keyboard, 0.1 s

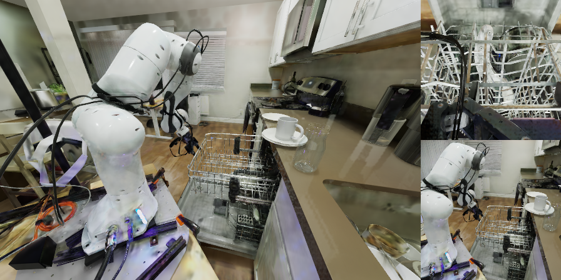R -86 507 808, 57 81 -13, 22 1 98, 88. Camera 304, 0 45 89, 100 0 0

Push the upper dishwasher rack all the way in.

> d5 f1 s2
